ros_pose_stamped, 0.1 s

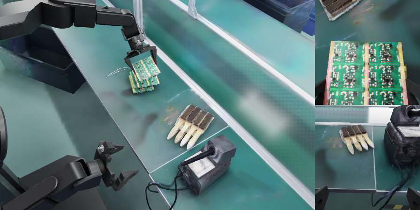R 300 -246 127, 93 0 -36, 0 -100 1, 99. L 582 123 108, 0 -67 -74, -97 18 -17, 97. Camera 164 -636 863, 35 55 -76, 85 -53 0
right_pose: {position: {x: 0.3001, y: -0.2462, z: 0.1269}, orientation: {x: 0.824, y: 0.005, z: 0.566, w: 0.003}}
right_gripper: {position: 0.0993}
left_pose: {position: {x: 0.5824, y: 0.1227, z: 0.1084}, orientation: {x: 0.572, y: -0.737, z: 0.286, w: 0.219}}
left_gripper: {position: 0.0972}

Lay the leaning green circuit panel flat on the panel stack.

left_pose: {position: {x: 0.5791, y: 0.1237, z: 0.0960}, orientation: {x: 0.574, y: -0.737, z: 0.282, w: 0.220}}
left_gripper: {position: 0.0803}
